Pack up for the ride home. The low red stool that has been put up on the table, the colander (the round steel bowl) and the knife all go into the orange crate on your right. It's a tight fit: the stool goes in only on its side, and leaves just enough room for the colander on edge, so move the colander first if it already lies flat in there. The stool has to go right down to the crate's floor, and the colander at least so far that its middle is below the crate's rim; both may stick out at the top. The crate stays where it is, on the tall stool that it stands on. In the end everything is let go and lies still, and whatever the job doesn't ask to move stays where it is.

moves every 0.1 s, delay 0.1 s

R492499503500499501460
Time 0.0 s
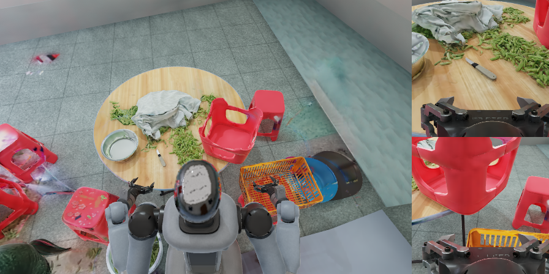C557 R576804377479558578596498527104e574759229 L410807376522558578596499474103e426771232

R485499507500498502460
R469496514501496505460
R457495519501494507470e524506515
R444494524501492508482e532510524
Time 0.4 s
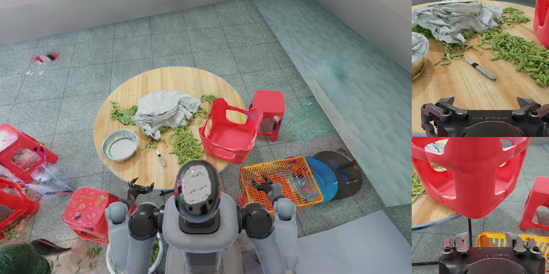C557 R567804380473557578595503530059e576762233 L410807376522558578596499474103e426771232

R437495525500491508492
R433494526500491508500
R434494526501491507500e523527543
R433495525500492507500e523525548
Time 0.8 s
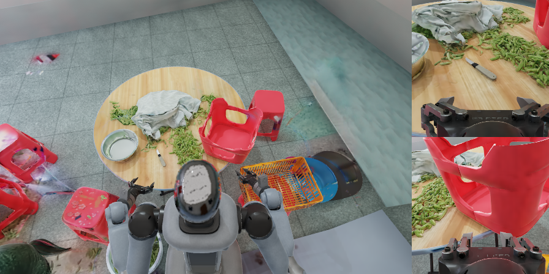C557 R542802390458554573590514541046e586770246 L410807376522558578596499474103e426771232

R433499522499492505500
R432499521499492504500
R433501520498492503500e535510575
R433504518497493501500e527509582
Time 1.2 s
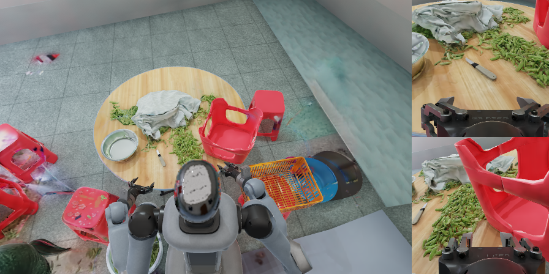C557 R515802399447552568584521549046e595779269 L410807376522558578596499474103e426771232

R433504518498494500500
R432505516498494499500
R432506515496494498500e488509586
R432508514496495496500e480504588
